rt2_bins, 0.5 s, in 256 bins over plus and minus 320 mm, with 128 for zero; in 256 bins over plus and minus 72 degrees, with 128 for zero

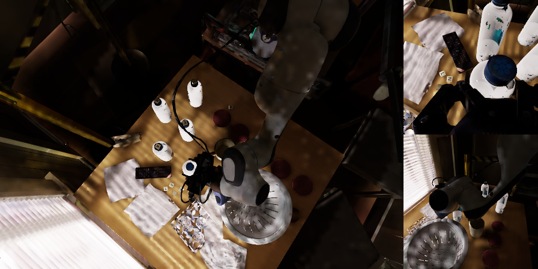R 682 24 145, 14 -72 -68, -98 -20 1, 62. Camera 707 116 1009, -19 -14 -97, -56 83 -1

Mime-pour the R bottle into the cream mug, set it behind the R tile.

0 129 129 148 135 131 125 193
